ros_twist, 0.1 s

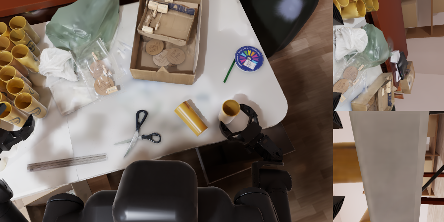R 388 -259 73, 77 64 0, -64 77 -1, 94. L 367 438 252, 89 -37 -26, -39 -92 -2, 94. Camera 59 -22 1138, 30 -1 -95, -3 -100 0

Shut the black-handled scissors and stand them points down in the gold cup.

right_twist: {linear: {x: -0.011, y: -0.013, z: 0.005}, angular: {x: 0.00, y: 0.00, z: 0.00}}
right_gripper: {position: 0.094}
left_twist: {linear: {x: 0.000, y: 0.000, z: 0.000}, angular: {x: 0.00, y: 0.00, z: 0.00}}
left_gripper: {position: 0.094}
